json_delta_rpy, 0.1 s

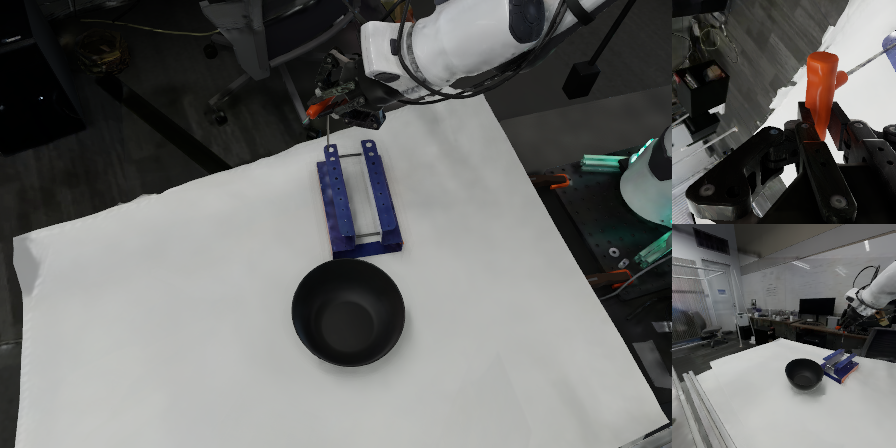R 622 -149 215, 59 -41 -69, -46 53 -71, 19. Camera 745 427 840, -13 -50 -86, -97 25 0

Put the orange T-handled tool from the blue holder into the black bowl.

{"arm": {"position": {"x": 3.7, "y": -0.4, "z": 8.1}, "rotation": {"roll": 1.7, "pitch": 0.9, "yaw": -0.8}, "grip": 0.00}}
